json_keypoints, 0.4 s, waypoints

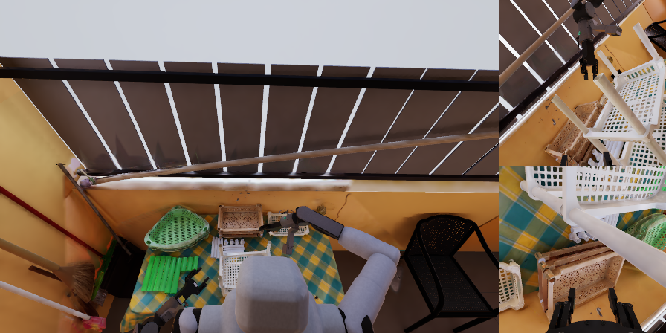R 440 -33 242, 15 61 -78, -14 80 59, 44. L 221 264 238, 76 -65 -11, -56 -56 -61, 49. Camera -74 72 1280, 68 -2 -73, -1 -100 2
{"right": {"points": [421.3, -105.5, 335.8, 444.0, -58.4, 223.1, 435.3, -7.3, 261.0]}, "left": {"points": [130.3, 341.7, 250.7, 201.5, 245.0, 216.7, 240.5, 283.5, 258.8]}}

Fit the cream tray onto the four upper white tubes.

{"right": {"points": [451.5, -185.2, 274.2, 458.1, -137.5, 159.7, 484.9, -93.0, 197.9]}, "left": {"points": [201.9, 337.9, 295.4, 273.1, 240.9, 257.9, 303.4, 268.5, 323.1]}}
